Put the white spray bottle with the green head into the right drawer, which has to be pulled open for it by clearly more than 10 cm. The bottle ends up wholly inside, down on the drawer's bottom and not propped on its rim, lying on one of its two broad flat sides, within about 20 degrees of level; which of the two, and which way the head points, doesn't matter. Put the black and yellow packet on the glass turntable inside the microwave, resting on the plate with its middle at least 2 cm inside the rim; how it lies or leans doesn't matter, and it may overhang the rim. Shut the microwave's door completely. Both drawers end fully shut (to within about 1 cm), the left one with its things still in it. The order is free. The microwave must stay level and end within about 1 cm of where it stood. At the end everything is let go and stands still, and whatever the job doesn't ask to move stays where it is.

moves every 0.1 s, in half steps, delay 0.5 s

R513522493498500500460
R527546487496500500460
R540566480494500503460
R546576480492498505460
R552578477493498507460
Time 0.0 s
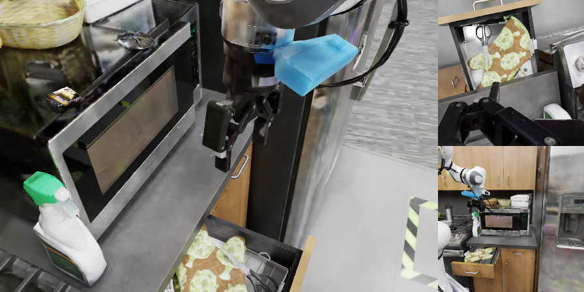C545 R505598344493598480439480423089e606503292

R554576477493500507460
R554572477495500509460
R554570475495500509463
R552570475495500509472
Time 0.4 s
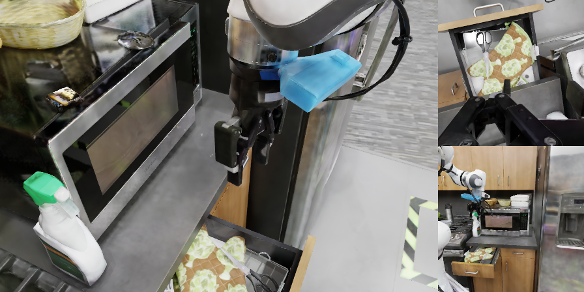C545 R508603342495597478439480423066e606503292

R552570475495500509481
R552570475495500509491
R552572475495500507500
R550572475495500507500
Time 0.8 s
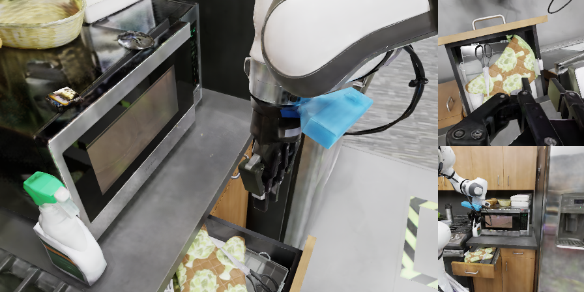C545 R516618338495596473440476424023e607503292

R548574475493500507500
R546578478493498507500
R544580480493498507500
R544582480495500507500
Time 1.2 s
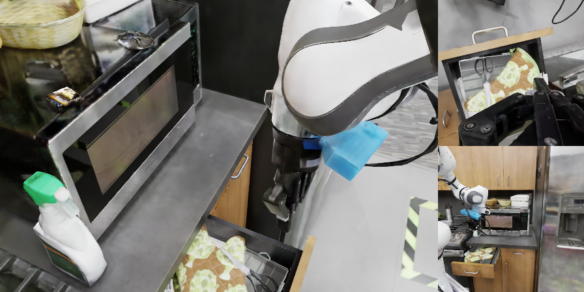C545 R524630335494595469440472425000e607503292

R544582480494500505500
R544584480494500505500
R542586482492500505500
R541588484492500505500
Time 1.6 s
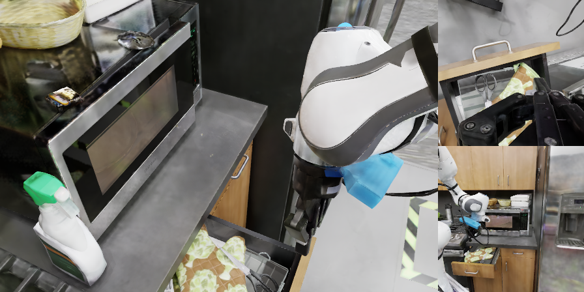C545 R532641331493593465441468426000e606503294

R539590488494500505500
R535594491495502507500
R533596493495502507500
R532600495495502507500
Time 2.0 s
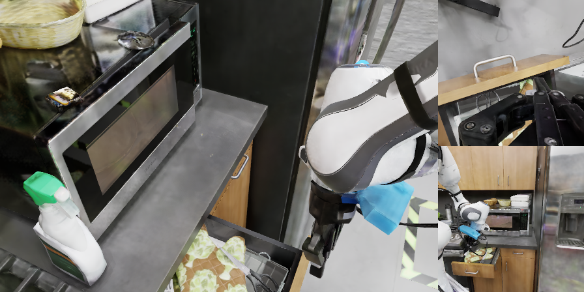C545 R539652327491592461442464427000e601503299

R528604497495502507500
R518606504493504507500
R513610509493506509500
R505612514493508511500
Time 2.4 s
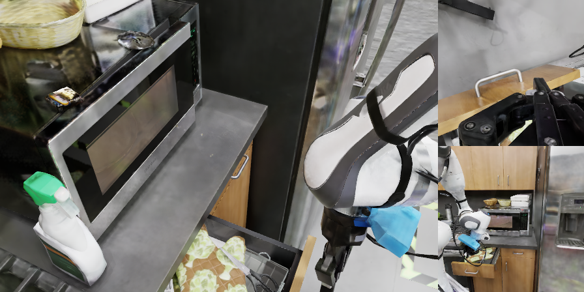C545 R544663324488590458442459429000e593505305

R501616514493508511500
R499618514493508513500
R495618511491510513500
R481604514491510513500
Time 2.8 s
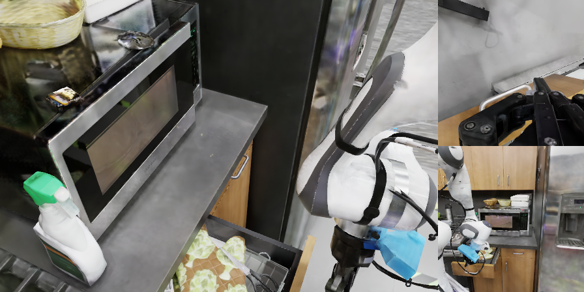C545 R550678320483587454443453433000e579512317

R469588515491508513500
R456560520493506511500
R450538521497506510500
R446518521499504508500
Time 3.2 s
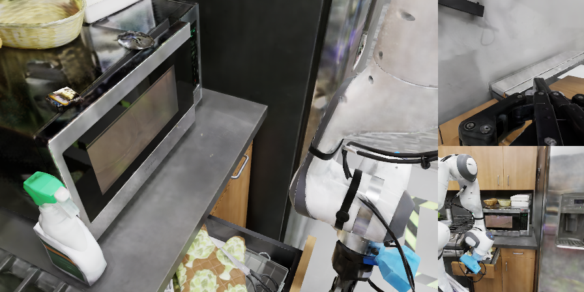C545 R552692321477585452443448436000e567523330

R448506521499504506500
R448500521499504506500
R450498521499504506500
R428498529501504510500
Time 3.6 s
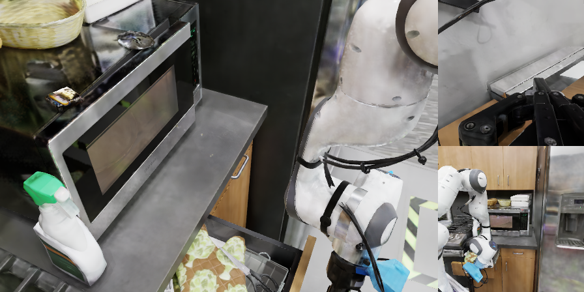C545 R550704322474582449443444440000e561536340

R403496541503504516500
R380496553504504520500
R363496561506504524500
R352496566507506527500
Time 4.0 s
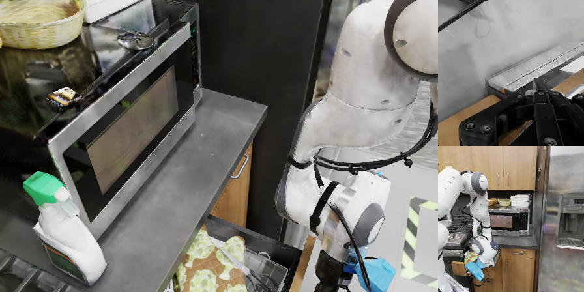C545 R545706324472582450444444440000e560538342

R348496567509506529500
R346494569509508529500
R346494569509506531500
R346494569507506531500
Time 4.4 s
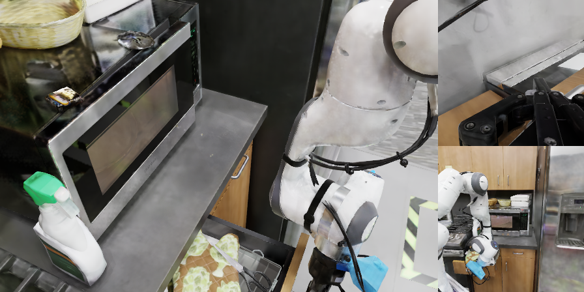C545 R540706327470582451446443438000e559539342

R348492569507506531500
R348492569509506531500
R348492569509506533500
R348490569509506533500
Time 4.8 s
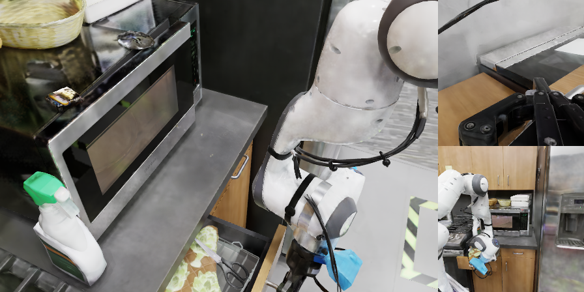C545 R527706333464581454451441436000e558540342

R348488569509506533500
R348486569507506531500
R350484568507506531500
R360482565507506527500
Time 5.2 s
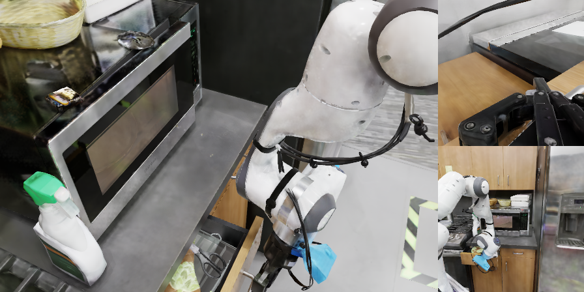C545 R513707339457579457456440433000e557543343

R369482561506506526500
R379480558504506522500
R385480555504506522500
R390478553504506520500
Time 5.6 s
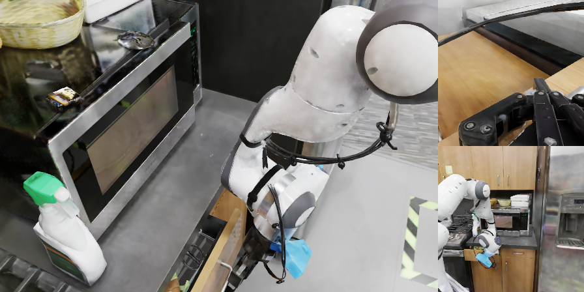C545 R500708345449576460462438431000e555547344

R392478550504506518500
R410478543502506516500
R425478535499506514500
R439478530499506512500
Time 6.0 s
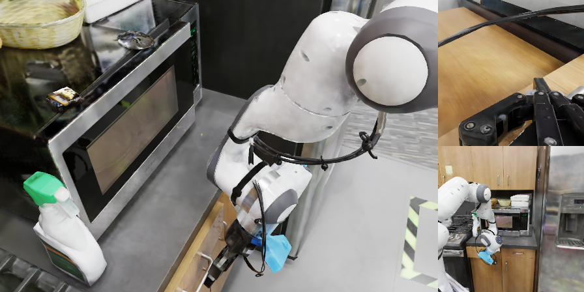C545 R488708350444574462466438429000e553551345

R448478525499506510500
R454478522499506508500
R456478522499506508500
R480472520499512508500
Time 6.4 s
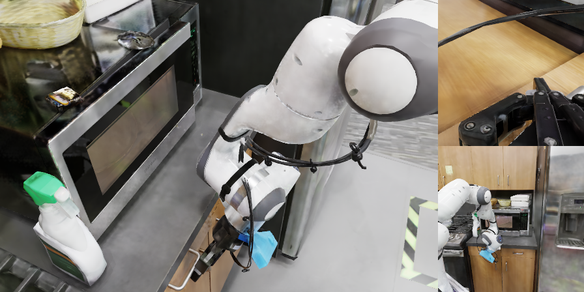C545 R481708354442572463469438428000e552554345

R505466516501518508500
R509466513501516508500
R529460511503514508500
R543458506505512506500
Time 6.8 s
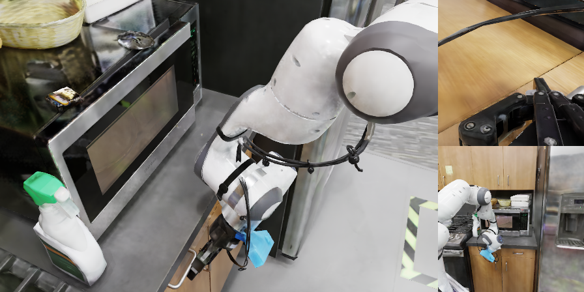C545 R479708354441572463469438428000e552555346

R552458501504512504500
R550462495502508504500
R551468489502506502500
R547472486
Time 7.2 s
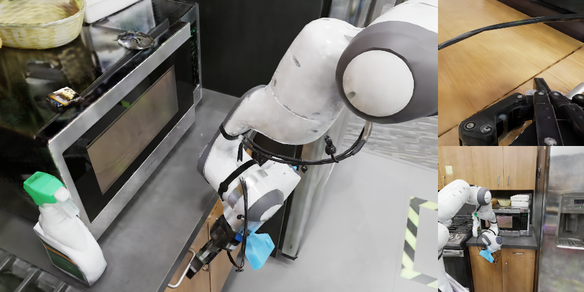C545 R479707355437571467465437431000e552554346

R545476484502504502500
R541476484
R539476486502504502500
R539476486
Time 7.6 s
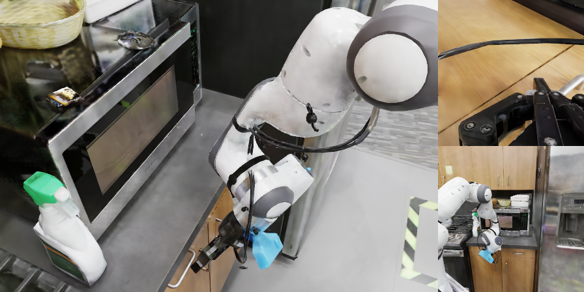C545 R482705357434570472462437432000e554551346

R537476488500504502500
R531478489
R525480490
R521482490
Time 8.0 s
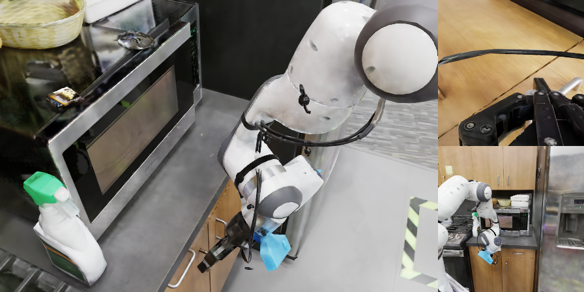C545 R486703357434570474460438433000e556549346

R519482488
R515484491
R512488495
R506492497
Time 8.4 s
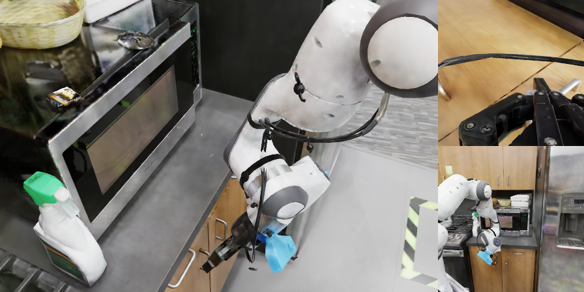C545 R489703357434571476458438434000e557547346

hold
hold
R496504500
R498504500
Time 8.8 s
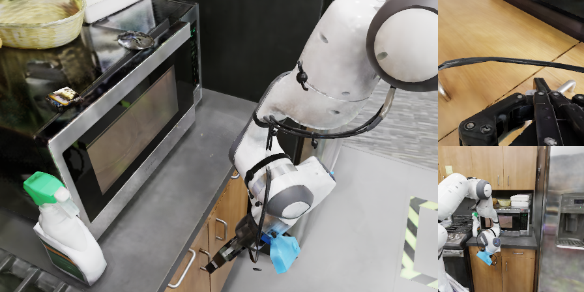C545 R491701355433570476459438433000e558545346

R498504502
R498504502
R498504502
R498504502
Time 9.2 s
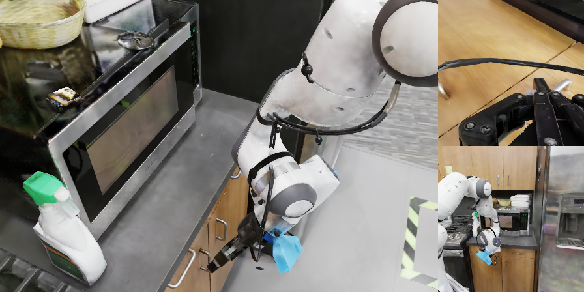C545 R492700355432570476459438433000e559544346

R498504502
R498504502
R508504525496510502533
R519502550492520505533
R529500574489530509529
R539498589485534509520
R543500590483538512511
R542500588483538512500
R538500583483538510500
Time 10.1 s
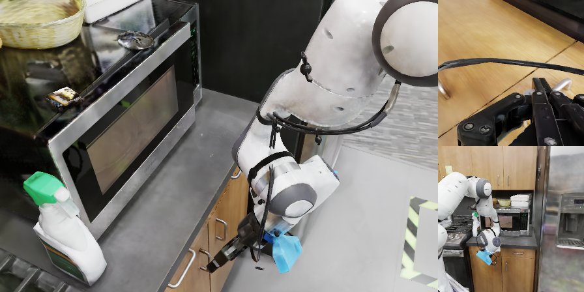C545 R492700355432570476459437434003e559544346

R536500581481536510500
R534500581481536510500
R532502583481536512500
R534502585481536512500
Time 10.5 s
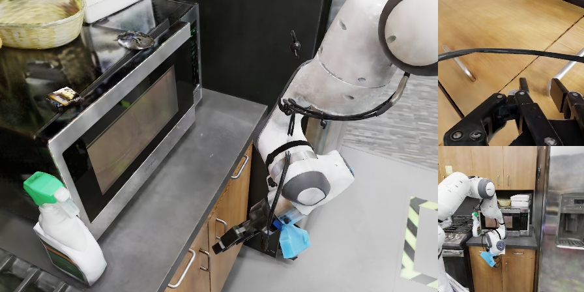C545 R497698369425565485452432445032e565545351

R534504585481536512500
R536504585481536512500
R534504585481538512500
R534504585481538512500
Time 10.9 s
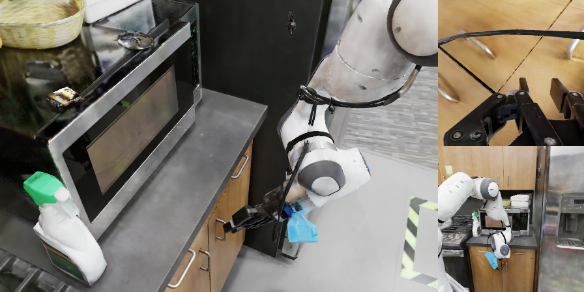C545 R503697381420560495447425460032e571546356

R534506585481536512500
R534506583481536512500
R536506585481536512500
R536506585481536512500
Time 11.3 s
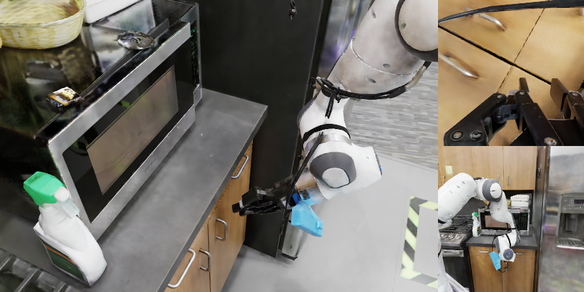C545 R509696395417555506445420476032e576547359

R536506585481536512500
R532506585481536512500
R528510588481536514500
R507520578485530511500
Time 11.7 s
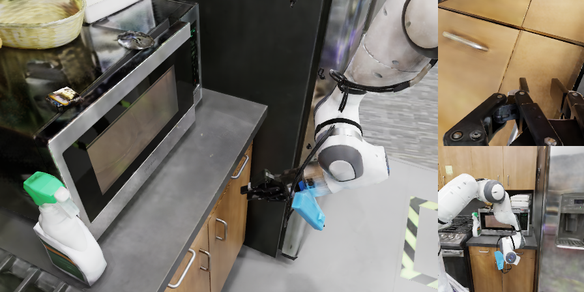C545 R514695406416552517446416490032e580549362

R488530569487522509500
R465542554488514505500
R452548541490508503500
R443554530492504499500
